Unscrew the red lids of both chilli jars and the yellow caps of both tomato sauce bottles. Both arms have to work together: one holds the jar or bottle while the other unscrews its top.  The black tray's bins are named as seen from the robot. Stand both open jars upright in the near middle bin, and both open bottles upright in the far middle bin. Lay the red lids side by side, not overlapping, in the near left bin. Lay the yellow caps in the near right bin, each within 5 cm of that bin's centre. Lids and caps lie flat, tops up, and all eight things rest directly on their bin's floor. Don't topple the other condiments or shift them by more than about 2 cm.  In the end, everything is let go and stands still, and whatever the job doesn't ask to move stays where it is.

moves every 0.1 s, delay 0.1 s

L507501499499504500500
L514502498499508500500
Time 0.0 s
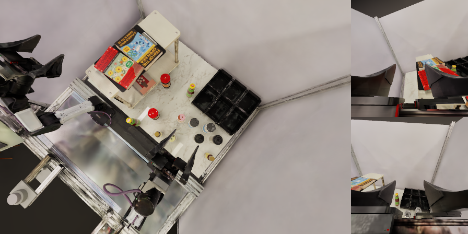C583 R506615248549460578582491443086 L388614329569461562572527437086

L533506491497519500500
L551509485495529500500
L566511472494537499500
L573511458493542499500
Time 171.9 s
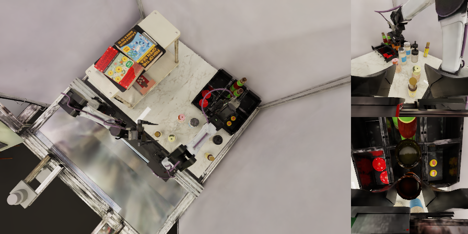C583 R571730290546576547571501429068 L472701254598483501501501400086

R499499500499500501516
R496502497498500503500
R490497491497500503500
R485491486497500504500
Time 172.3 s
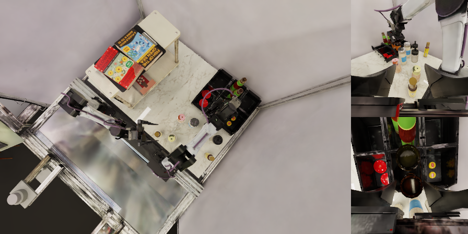C583 R572728291548574548571500429083 L472701254598483501501501400086

R474474474497500504500
R464458464497500504500
R456443455496500504500
R452440450495499506500
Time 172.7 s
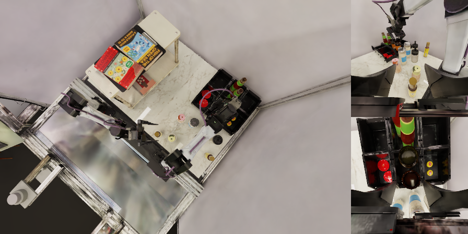C583 R568713287551570551571500429083 L472701254598483501501501400086

R455454452493499509500
R461465456492499510500
R469483464491500511500
R472496470491500511500
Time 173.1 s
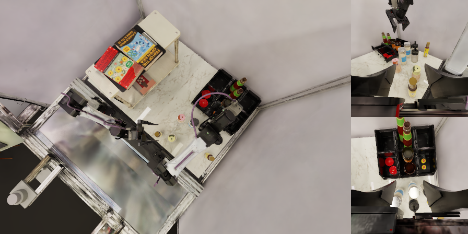C583 R560694277553568551570498429083 L472701254598483501501501400086

R478507478492499511500
R482512483493499510500
R486510486494499508500
R488508488496499507500
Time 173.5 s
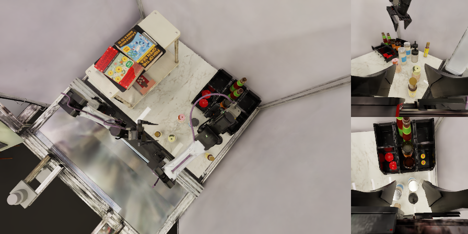C583 R557694274550572548570498429083 L472701254598483501501501400086

R489507489496499506500
R489506490497500506500
R490506491497500506500
R492504493498500505500
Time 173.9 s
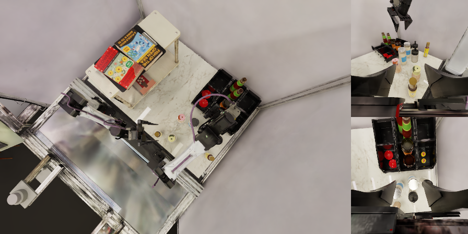C583 R555695273548574547571499429083 L472701254598483501501501400086

R494502495498500503500
R497501498
hold
hold
